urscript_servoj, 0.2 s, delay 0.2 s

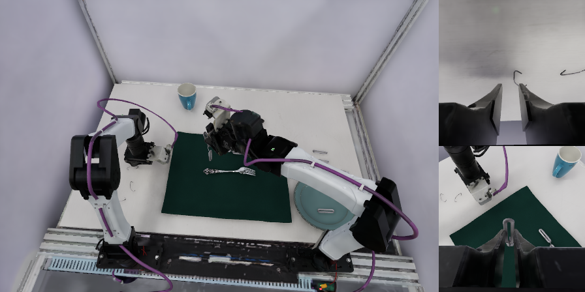R joints 50 88 75 -11 1 0, 298 58 267, 58 71 -40, 77 -64 0, 12. L joints 1 110 72 -52 -1 97, 347 348 30, 0 0 -100, -100 10 0, 24. Camera -162 28 930, 55 0 -84, 1 -100 1
servoj([0.8718, 1.5284, 1.3079, -0.1910, 0.0105, -0.0001]) # right
rq_move(219) # right
servoj([0.0200, 1.9175, 1.2648, -0.9065, -0.0113, 1.6886]) # left
rq_move(184) # left

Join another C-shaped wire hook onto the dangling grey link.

rq_move(240) # right
servoj([0.0323, 1.9347, 1.2290, -0.8675, -0.0118, 1.7075]) # left
